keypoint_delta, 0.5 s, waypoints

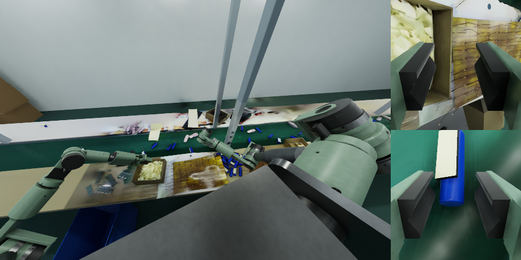R 182 810 609, 45 76 47, 72 0 -69, 33. L -305 632 347, 59 75 31, 76 -64 9, 32. Base. Head -24 45. Camera 811, 0 71 70, 100 0 0

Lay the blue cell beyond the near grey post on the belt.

R498500502526500476478500521 L500500500503497501497503500 B500500500
